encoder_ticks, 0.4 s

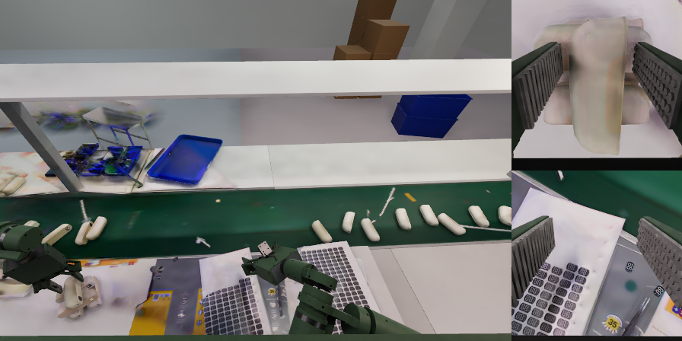R joints 113 -99 23 94 -5 -77 -144, 459 0 183, 53 37 -76, 58 -82 -1, 61. L joints -87 -65 88 -109 -23 101 -41, 406 612 95, 7 5 -100, 58 -82 0, 52. Torso joints 304. Base. Camera 110 -1 874, 74 -1 -67, -1 -100 1
3332,924,2307,3114,1992,1171,414,61,1061,1309,3052,803,1791,3201,1579,52,304,0,0,2048

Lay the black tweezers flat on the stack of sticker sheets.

3332,902,2318,3100,1996,1120,437,62,1048,1317,3044,775,1777,3244,1573,55,304,0,0,2048
